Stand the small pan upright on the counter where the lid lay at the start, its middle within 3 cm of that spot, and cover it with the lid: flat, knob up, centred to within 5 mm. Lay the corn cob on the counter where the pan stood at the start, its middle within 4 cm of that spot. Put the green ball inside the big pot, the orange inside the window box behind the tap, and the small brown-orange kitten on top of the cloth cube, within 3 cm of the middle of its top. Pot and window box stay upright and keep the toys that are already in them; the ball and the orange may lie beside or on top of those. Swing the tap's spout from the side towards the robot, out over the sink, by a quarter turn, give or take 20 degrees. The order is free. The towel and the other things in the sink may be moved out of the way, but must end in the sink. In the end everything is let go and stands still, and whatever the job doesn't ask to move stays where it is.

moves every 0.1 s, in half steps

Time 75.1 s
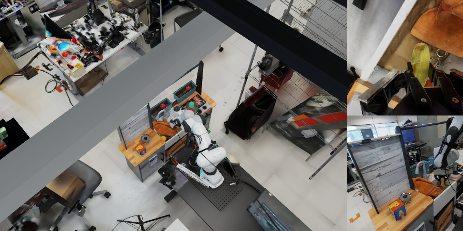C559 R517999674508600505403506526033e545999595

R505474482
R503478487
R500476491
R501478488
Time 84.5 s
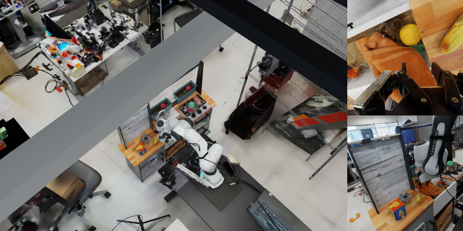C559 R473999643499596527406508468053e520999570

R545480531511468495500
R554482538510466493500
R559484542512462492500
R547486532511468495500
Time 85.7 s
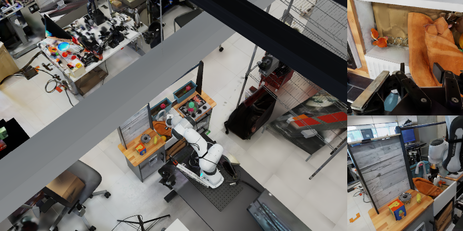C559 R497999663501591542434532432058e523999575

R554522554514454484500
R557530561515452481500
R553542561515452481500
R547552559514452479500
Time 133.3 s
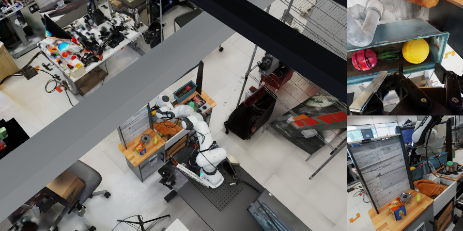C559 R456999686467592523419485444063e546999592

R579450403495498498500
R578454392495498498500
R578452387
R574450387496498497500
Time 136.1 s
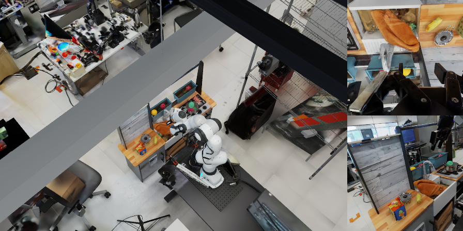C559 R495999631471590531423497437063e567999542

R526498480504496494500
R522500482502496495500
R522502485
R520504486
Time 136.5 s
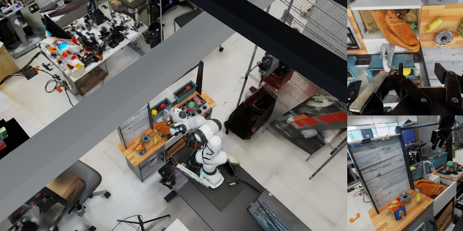C559 R496999631471590532423498436063e566999541

R519504484
R515502486
R511500490
R507498496
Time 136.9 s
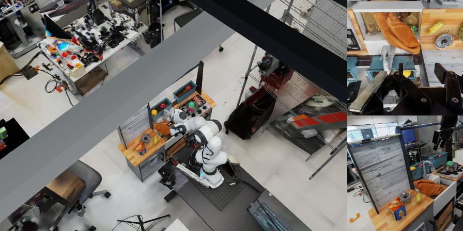C559 R498999629473591532424500435063e566999539

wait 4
R496502500
R496502500
R496502500
R496502500
R496502500
R496502500
R496502502
R496502502
R496500502
R496500502
R496500502
R496500502
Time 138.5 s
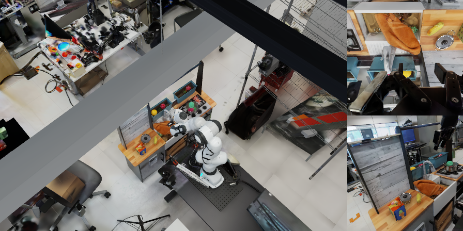C559 R498999629473591532424500435063e566999538

hold
hold
hold
hold
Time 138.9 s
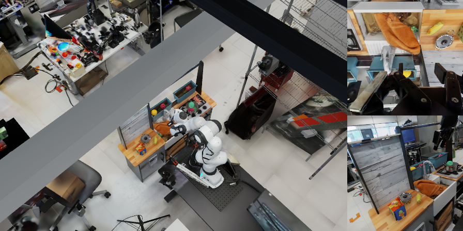C559 R498999629473591532424500435063e566999539

hold
hold
hold
hold
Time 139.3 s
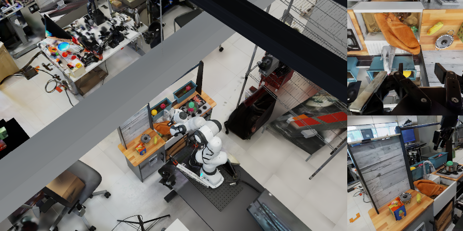C559 R498999629473591532424500435063e566999539

hold
hold
hold
hold
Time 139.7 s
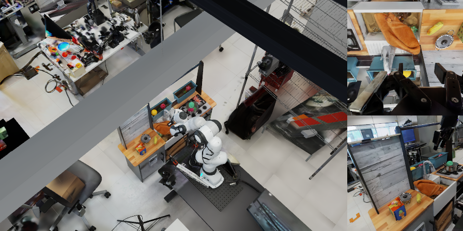C559 R498999629473591532424500435063e566999539

hold
hold
hold
hold
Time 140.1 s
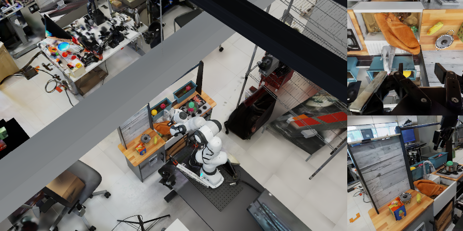C559 R498999629473591532424500435063e566999539

done
